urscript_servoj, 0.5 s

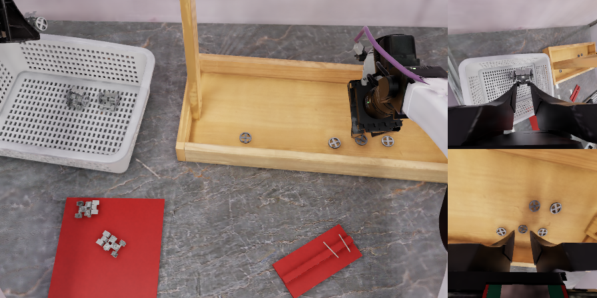R joints 4 121 91 -37 1 -2, 460 -267 39, 40 3 -92, 10 -99 1, 36. L joints 16 127 134 -58 36 8, 529 362 223, 64 -43 -64, -22 -90 38, 31. Camera -23 -3 841, 47 2 -88, 3 -100 0
servoj([0.0654, 2.1047, 1.5897, -0.6513, 0.0215, -0.0275]) # right
rq_move(149) # right
servoj([0.2873, 2.2206, 2.3367, -1.0122, 0.6353, 0.1349]) # left
rq_move(162) # left

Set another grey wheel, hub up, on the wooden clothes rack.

servoj([0.0668, 2.1062, 1.5847, -0.6484, 0.0241, -0.0243]) # right
rq_move(148) # right
servoj([0.2801, 2.2919, 2.2167, -0.9896, 0.4733, 0.3876]) # left
rq_move(255) # left
